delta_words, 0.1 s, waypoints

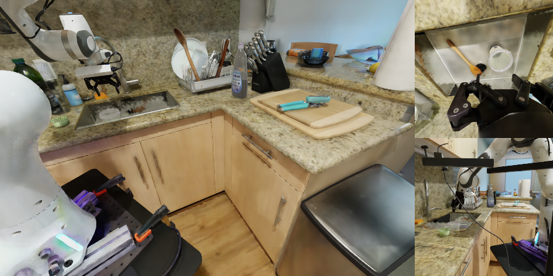R -526 261 863, -8 96 25, -96 0 -28, 89. Camera 513, -3 55 84, 100 6 0

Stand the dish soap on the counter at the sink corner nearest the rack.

R away 3 tipaway 0 close 1
